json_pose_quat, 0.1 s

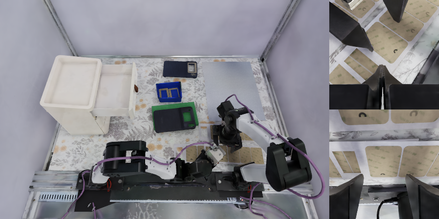R 139 -250 41, -1 0 -100, -6 -100 0, 67. L 96 -197 41, 55 -74 -38, -81 -59 -1, 0. Camera -182 7 951, 51 2 -86, 1 -100 -1
{"right": {"position": [0.139, -0.250, 0.041], "rotation": [0.002, 1.000, -0.029, -0.007], "gripper": 0.067}, "left": {"position": [0.096, -0.197, 0.041], "rotation": [0.248, 0.742, -0.377, 0.496], "gripper": 0.000}}

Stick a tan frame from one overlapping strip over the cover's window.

{"right": {"position": [0.140, -0.249, 0.036], "rotation": [0.001, 0.999, -0.033, -0.007], "gripper": 0.066}, "left": {"position": [0.096, -0.199, 0.037], "rotation": [0.247, 0.742, -0.378, 0.495]}}
